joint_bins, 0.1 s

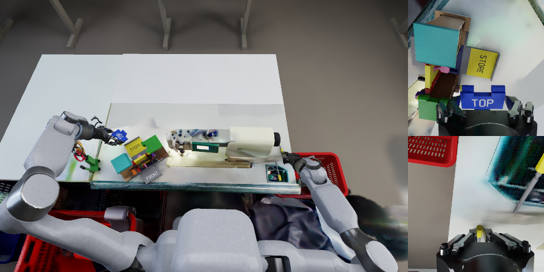R joints -66 9 16 100 -103 29 0, 522 -432 10, 66 14 -74, -21 98 0, 11. L joints 87 50 -17 -81 83 -12 -54, 515 434 202, 30 -30 -90, 68 73 -2, 78. Camera 59 -20 1171, 43 3 -90, 2 -100 -2

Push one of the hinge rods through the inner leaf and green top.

133 126 121 128 131 125 127 0 121 129 133 114 133 142 131 107
